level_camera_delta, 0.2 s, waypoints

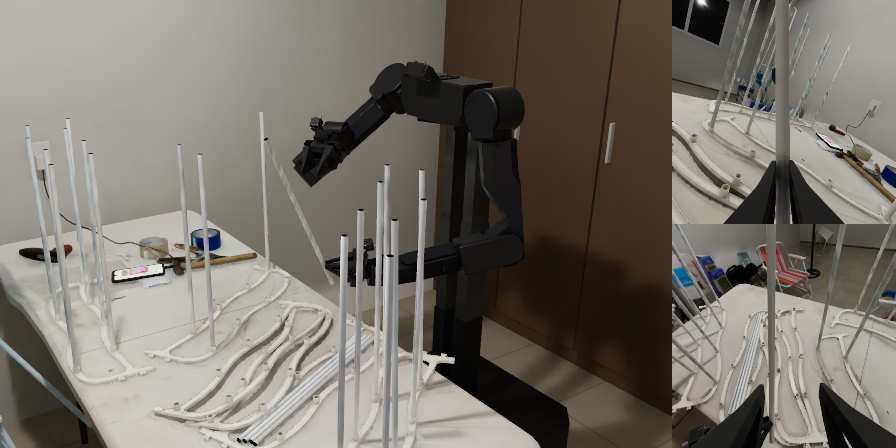R -65 507 1792, -38 44 -81, -89 4 45, 42. L -18 755 1744, -98 -16 -13, -6 -38 92, 10. Camera 921, 0 34 94, 100 0 0

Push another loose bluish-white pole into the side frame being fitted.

R491507484501500499501 L483490515493506511490
